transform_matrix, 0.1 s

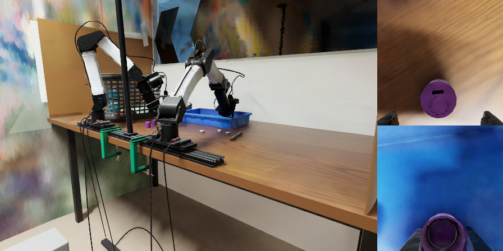R 589 -139 29, 54 -5 -84, -8 -100 1, 26. L 242 74 60, 36 -27 -89, -59 -81 0, 52. Camera -519 -792 242, 74 64 -20, 66 -75 0
right matrix: 0.836 -0.078 0.544 0.589 -0.059 -0.997 -0.053 -0.139 0.546 0.012 -0.838 0.029; gripper: 0.026
left matrix: 0.721 -0.591 0.363 0.242 -0.527 -0.807 -0.266 0.074 0.450 0.001 -0.893 0.060; gripper: 0.052

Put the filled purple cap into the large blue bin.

right matrix: 0.838 -0.075 0.540 0.589 -0.058 -0.997 -0.049 -0.139 0.542 0.010 -0.840 0.026; gripper: 0.020
left matrix: 0.721 -0.591 0.362 0.242 -0.528 -0.807 -0.266 0.074 0.449 0.001 -0.894 0.060
